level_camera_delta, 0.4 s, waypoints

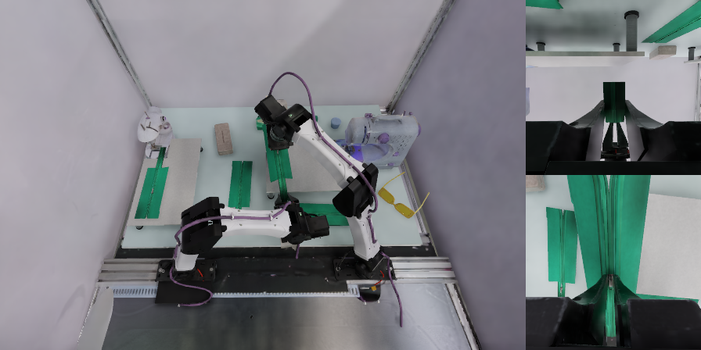R 34 735 554, -6 84 54, 99 -1 12, 8. L 54 815 391, -10 68 73, -99 0 -13, 25. Camera 958, -2 86 51, 100 2 0

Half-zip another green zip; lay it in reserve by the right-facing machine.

R499503500500500500493 L500497502503501501488
